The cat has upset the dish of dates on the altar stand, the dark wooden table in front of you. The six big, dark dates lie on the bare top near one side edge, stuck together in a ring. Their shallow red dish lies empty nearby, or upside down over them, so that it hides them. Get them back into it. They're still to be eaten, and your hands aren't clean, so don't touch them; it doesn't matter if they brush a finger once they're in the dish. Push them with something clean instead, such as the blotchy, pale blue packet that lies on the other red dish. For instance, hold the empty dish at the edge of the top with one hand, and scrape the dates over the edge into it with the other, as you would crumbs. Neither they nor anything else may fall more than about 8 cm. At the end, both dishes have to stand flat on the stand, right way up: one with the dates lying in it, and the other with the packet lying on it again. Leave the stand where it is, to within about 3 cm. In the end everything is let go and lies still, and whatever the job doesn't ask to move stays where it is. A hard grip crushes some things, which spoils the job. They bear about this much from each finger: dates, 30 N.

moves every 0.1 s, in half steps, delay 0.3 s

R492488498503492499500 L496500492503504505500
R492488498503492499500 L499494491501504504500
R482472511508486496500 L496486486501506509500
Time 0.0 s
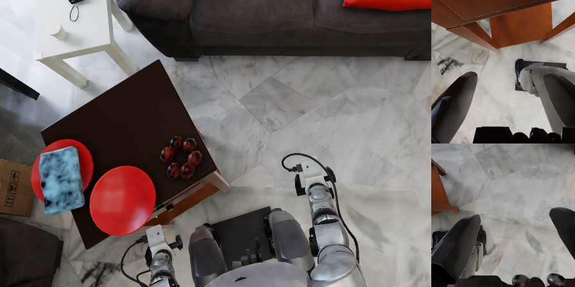C575 R548761288506583556597481517078e542683241 L432772237477592532594512533078e454685213

R465446512513470492489 L492468472502514520493e536506388
R449424501517454487489 L485444474507520530493
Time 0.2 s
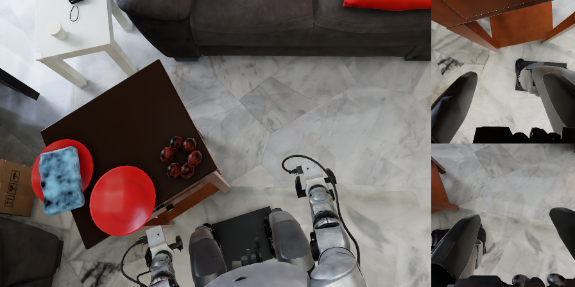C575 R548761286505583556596481519078e543683238 L431772235476591533593513534078e455686211

R425396503526436485482 L479422481512528540490
R408382506529424482488 L473408474512532546493
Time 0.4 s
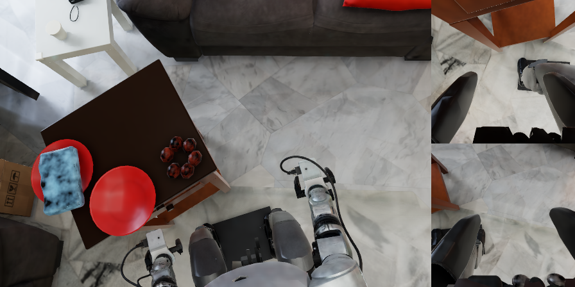C575 R547759286504582558595478524073e544684231 L431771229473591531594517531075e457686203

R404380498531420481482 L466396474512534548490
R396384492530420480488 L468390483512534548494
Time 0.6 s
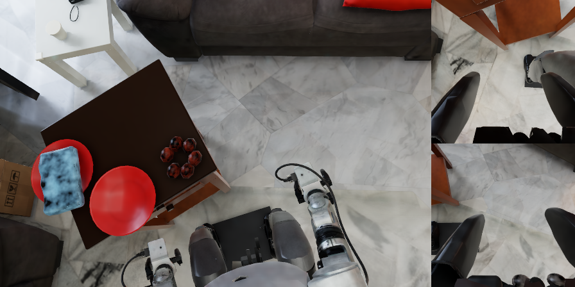C575 R541752285496579562588473539062e547684223 L430765226467587536593525525069e461685191

R394392485530420480482 L463384497512532546491
R394398478530422480488 L465384499511530545494
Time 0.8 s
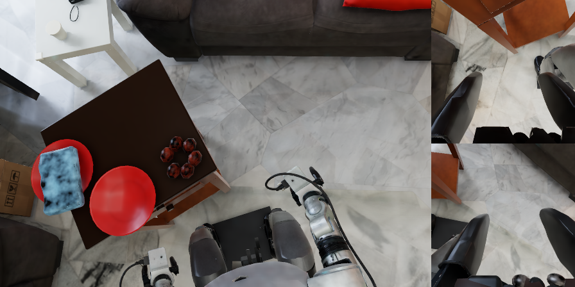C575 R534742284485574566574464557051e551682218 L428758221458582540591538517063e462681182

R391406473530422480482 L460382508511530545491
R390412471530422480488 L456380511511530545494
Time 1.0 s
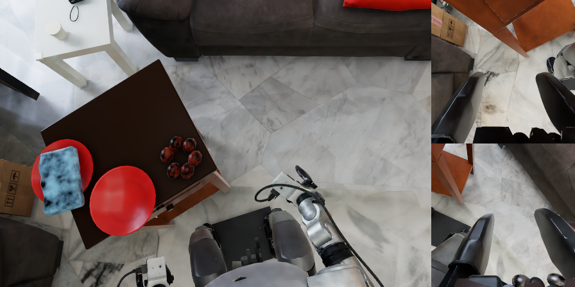C575 R525732283473570567556455570040e554680217 L425748220452574547586550510058e463677175

R386418470530422480494 L452380518508528547500
R385424467528422479500 L451380522508528547500
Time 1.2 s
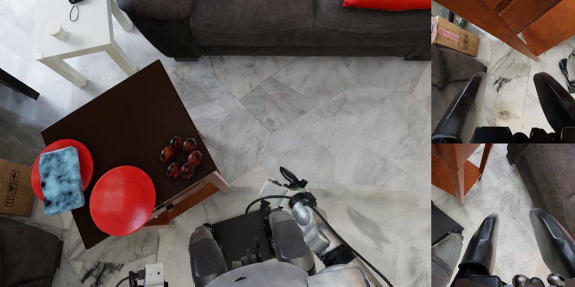C575 R515725281461566564535446577028e558679218 L422739219448567553580560504052e463672170

R381432464528424479500 L448384530508528547500
R384440463526424479500 L445388533507530549500
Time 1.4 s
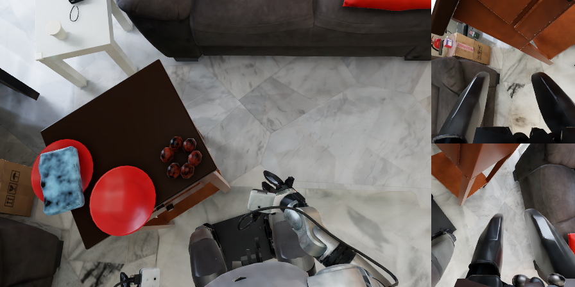C575 R505718279450563559512438577022e559679222 L418729221445559559572569499049e462668167

R379450459526424479500 L442398542509530551500
R377454456526424479500 L439406546508530553500
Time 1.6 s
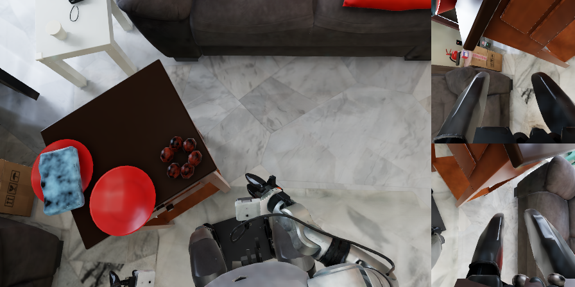C575 R494711277440562551490431572022e558679229 L414720223443550565562578495049e460664165

R376464456526424479500 L437424551506530552500
R376472456524424476500 L432438554506530552500
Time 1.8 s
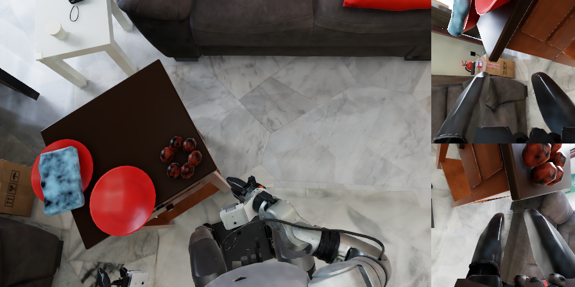C575 R483706274433562541469427561022e554680237 L410711227443540571550586492049e457662165

R384482461522432478500 L437458551506528548500
R398488465519440481500 L442474544505524544500
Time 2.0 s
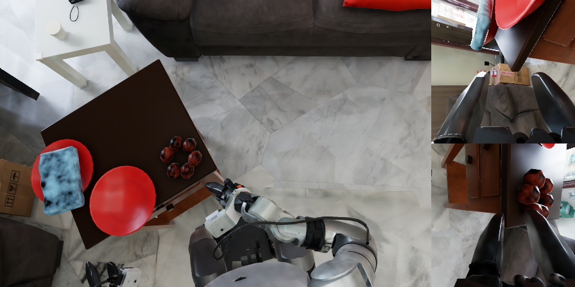C575 R472702270429563530452425545022e547679246 L405704232445530578536593490049e452662166

R428496475511458485500 L457490528500516532500
R450498486507472490500 L469500517499512523500
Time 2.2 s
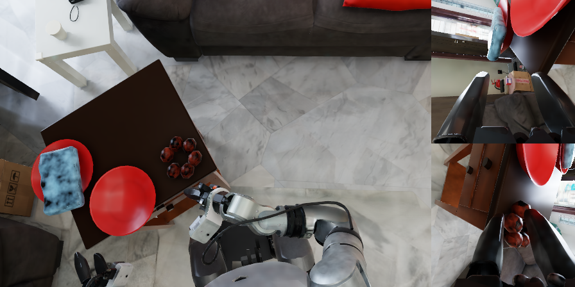C575 R463700268427565522442425530022e540678251 L401701237448522582524596490049e448663169

R474498496501488496500 L482500505498506514500
R485492500 L488496498498502508500
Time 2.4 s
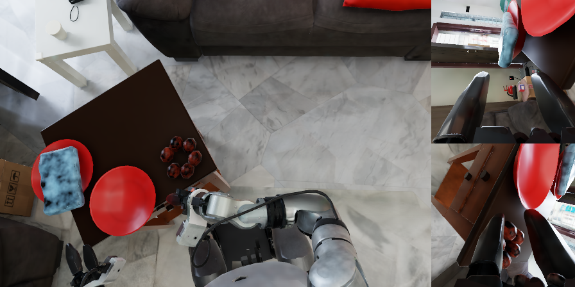C575 R453699264429569511432428511022e531674257 L396698242452513587510599491049e443665174

R492488504 L493492496
R492484504 L492490498
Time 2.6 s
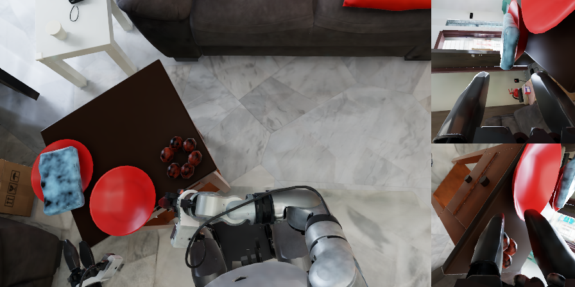C575 R450700263431572508429430507022e528673258 L395699243454511588506599490049e442666176

R492484504 L492488499
R492484504 L492488498
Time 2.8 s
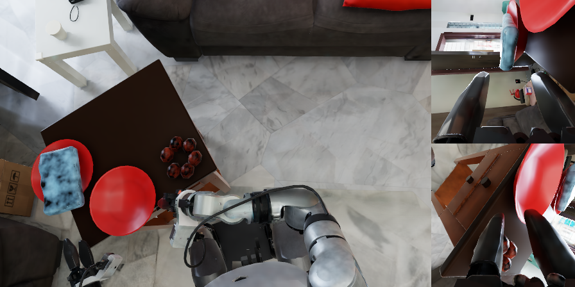C575 R450701263431572508428431507022e527673258 L395700243454512588506599490049e441666176

R492486504 L492490498
R495488503 L494494498
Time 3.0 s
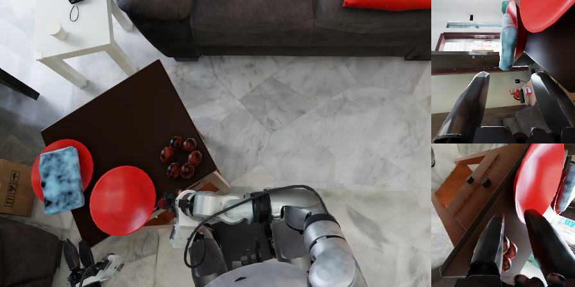C575 R450701263431572507428431507022e527673258 L395700243454512588506599490049e441666176

R497492501 L496496499
R497496501 L498498499
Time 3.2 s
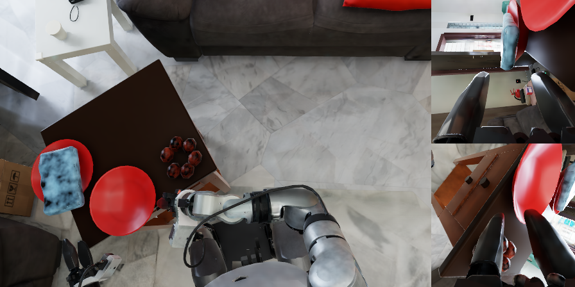C575 R450700263430571508429430507022e527673258 L394699243454511588505599490049e441665176

hold
hold
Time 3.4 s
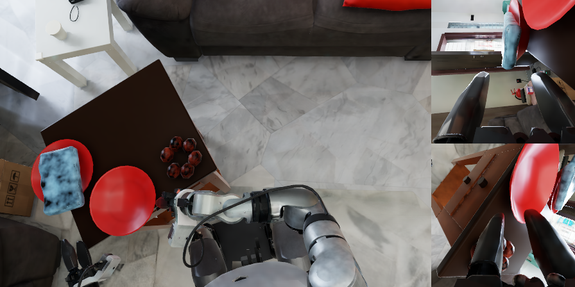C575 R449699263430571508430429507022e527672259 L394698243454511588504599490049e441665176

hold
hold
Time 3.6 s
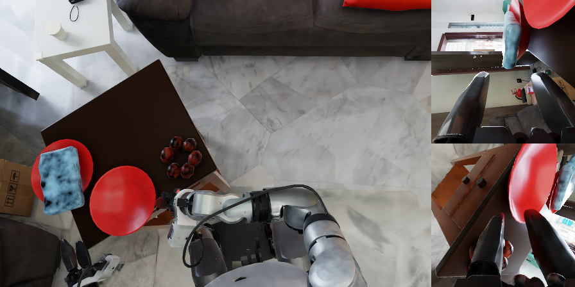C575 R449699263429570508430429507022e527672259 L394698243454511588504599490049e441665176

R492510499
R484520499
R470536497
R461548498
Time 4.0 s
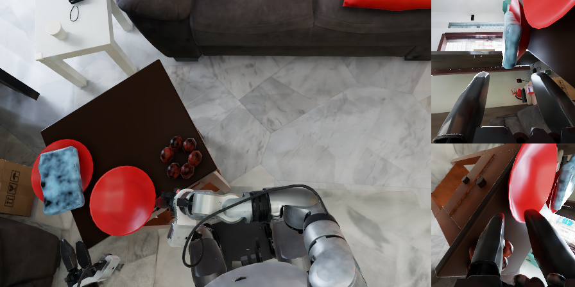C575 R449699264429570508430429508022e526672258 L394698243454511588504599490049e441665176

R460552500
R463550503
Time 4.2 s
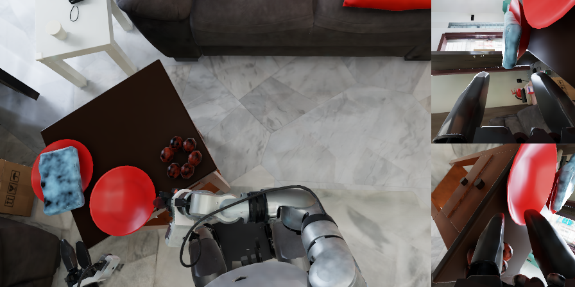C575 R446701263429570507431428508022e524672258 L394698243454511588504599490049e441665176

R473542504
R478534503
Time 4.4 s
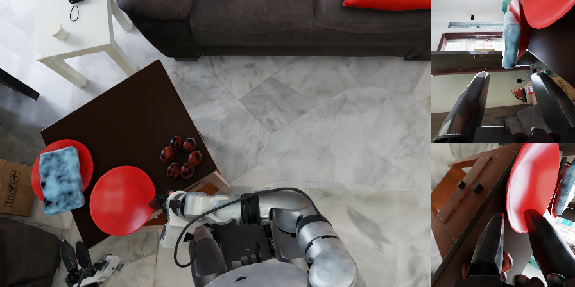C575 R442705263429570507431428508022e520672257 L394698243454511588504599490049e441665176

R489524503
R496516501
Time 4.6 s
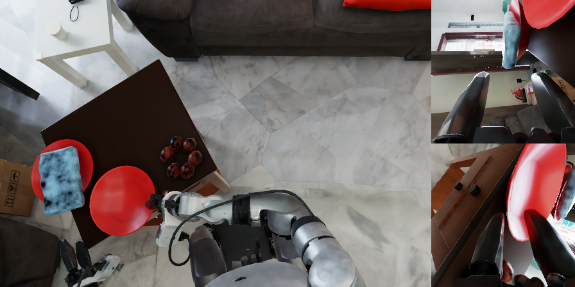C575 R439708263429570508431428508022e517672255 L394698243454511588504599490049e441665176

R501508498501498498477
R499504496501498498477
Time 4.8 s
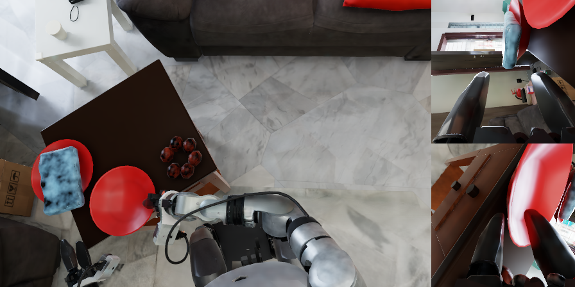C575 R437710264429570508430429508022e515671255 L394698243454511588504599490049e441665176

R499502496500498500490
R499500496502498501493
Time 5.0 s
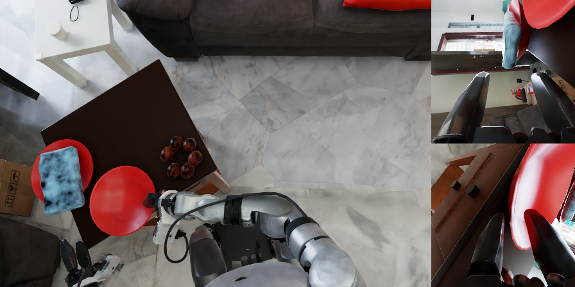C575 R438711264429570508430429508010e515671255 L394698243454511588504599490049e441665176

R499500496502498501494
R499500497500498500494
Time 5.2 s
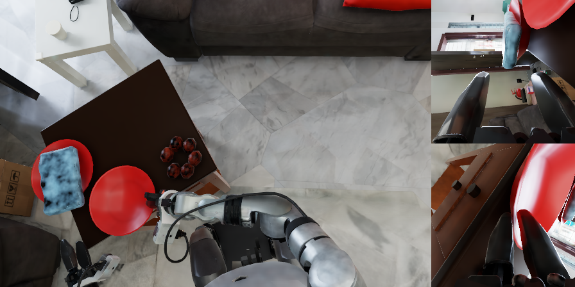C575 R438711264430571508430429508007e514671255 L394698243454511588504599490049e441665176

hold
hold
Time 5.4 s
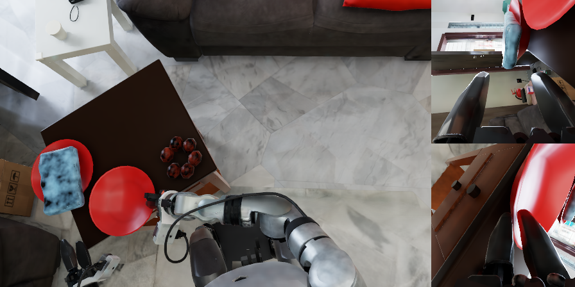C575 R437711264430571508430429507007e514671255 L394698243454511588504599490049e441665176

hold
hold
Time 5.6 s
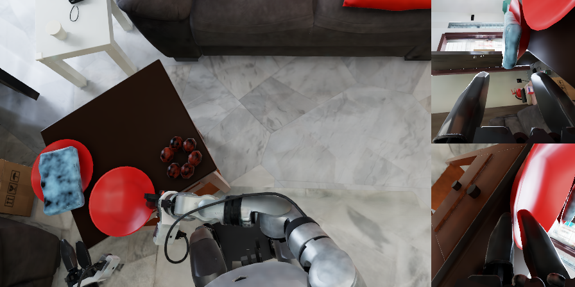C575 R437711264430571508430429506007e514671255 L394698243454511588504599490049e441665176

R500494500
R502488501
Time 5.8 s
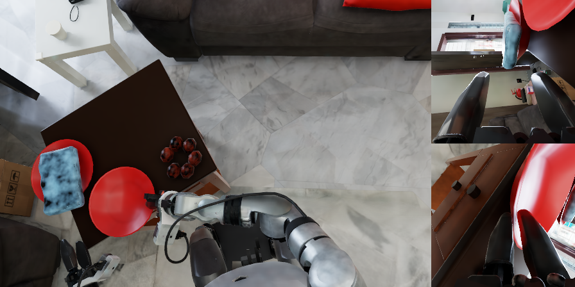C575 R437711264430571508430429507007e514671255 L394698243454511588504599490049e441665176

R508466507
R513448513501504503494
R533430527501508503494
R548418534501512504494
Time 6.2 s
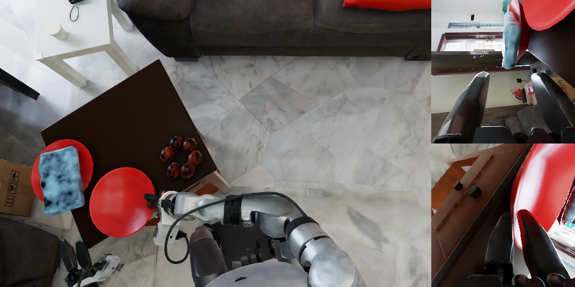C575 R438710264431572507429430507007e515671256 L394698243454511588504599490049e441665176

R576428556501518504494 L494504513
R589434562500520506494 L490506524
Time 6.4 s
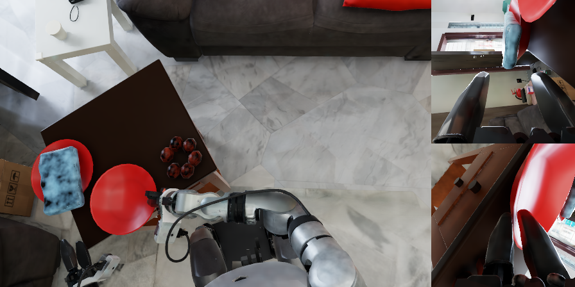C575 R441705266431572509429430507007e519670258 L394698243454511588504599490049e441665176

R604456575501522504494 L478514550499500502500
R604464575502522507494 L470520566497498503500
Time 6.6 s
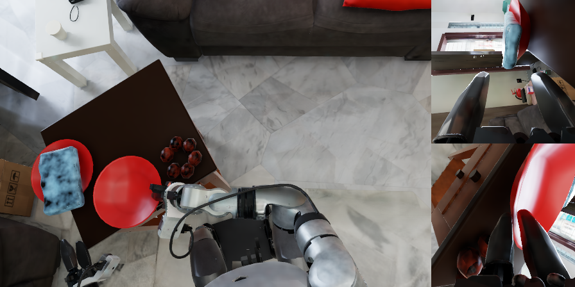C575 R447699270432572512429430511007e524670260 L394698243454511588504599490049e441666177

R609476579502522507494 L465524571495498503495
R608478581504522506494 L465528562493498502495
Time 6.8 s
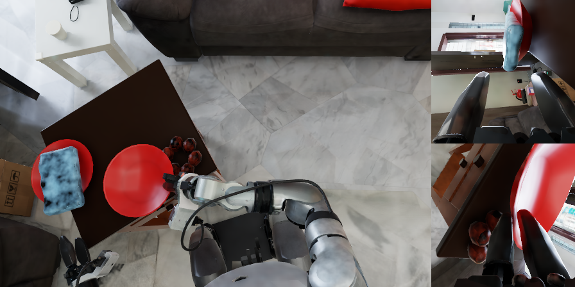C575 R457696277433572517430430516007e532670261 L392698247454510588504600491049e440667180

R608484583505522504494 L472526548494498500500
R607486585508524502494 L477522539494500500500
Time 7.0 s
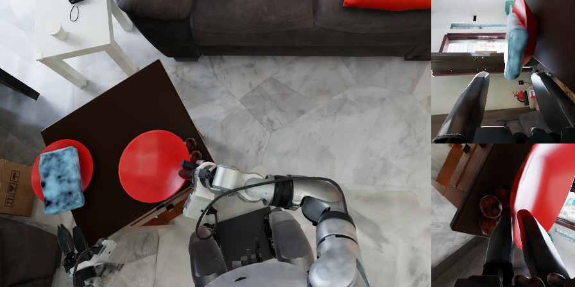C575 R467695284434572522431431522007e541670261 L389699255453508588502600492047e437670186

R610496588513524492494 L486518523
R612506591518524483494 L493512517
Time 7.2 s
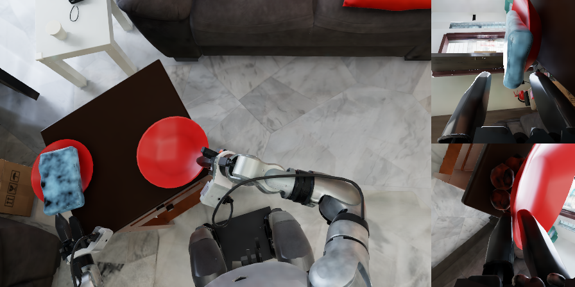C575 R478695291436572527433430526007e548668261 L386701260453509588502600490045e436671192

R599524582521522473494 L499506508
R592538574525520468494 L501498509504502499500
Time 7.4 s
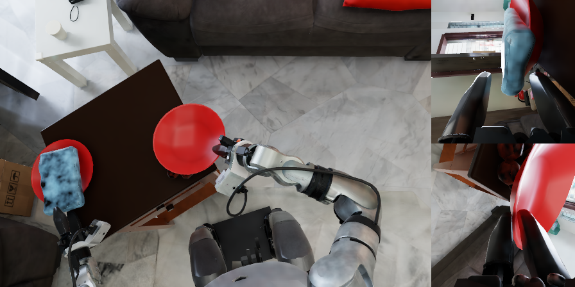C575 R487695297439572533433431528007e554666260 L384702263453511587502599489045e435672196

R570548556524516470494 L504496508506502500460
R557554544521512473494 L504494508508502501460
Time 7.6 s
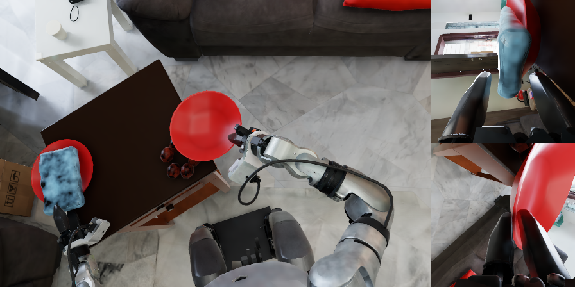C575 R494696302445574538431434529007e557664259 L384703263453512587502599488045e434672197

R534544530514508483494 L504496508506502502469
R524534523509506490494 L501492509506500502476
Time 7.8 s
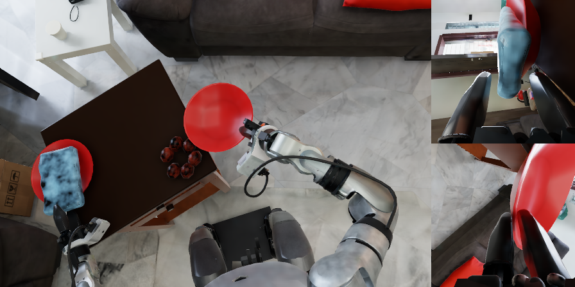C575 R501702308455576546426439528007e558664259 L384703263453511587502599489031e434672197

R516516516506504496494 L501492509506500502476
R515504513506504496494 L501492511504502501476
